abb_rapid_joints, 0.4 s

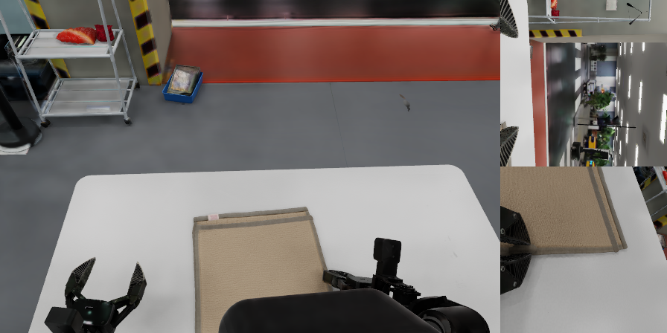R joints 2 -21 6 -110 -54 53 -15, 471 -153 19, 64 35 -68, 10 -92 -38, 9. L joints 28 23 8 -106 25 -16 -9, 451 334 154, 99 -13 -1, -13 -99 3, 95. Camera 21 50 934, 66 0 -75, 0 -100 0
T_ROB_R: MoveAbsJ [2.2,-20.9,6.1,-110.2,-54.2,52.6,-15.0], vmax, fine, tool0;
T_ROB_R: g_MoveTo 9.0;
T_ROB_L: MoveAbsJ [28.5,22.6,7.7,-105.9,25.2,-15.7,-8.5], vmax, fine, tool0;
T_ROB_L: g_MoveTo 94.6;

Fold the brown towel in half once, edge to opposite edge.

T_ROB_R: MoveAbsJ [-0.1,-17.4,0.6,-120.1,-65.2,64.9,-28.4], vmax, fine, tool0;
T_ROB_R: g_MoveTo 0.0;
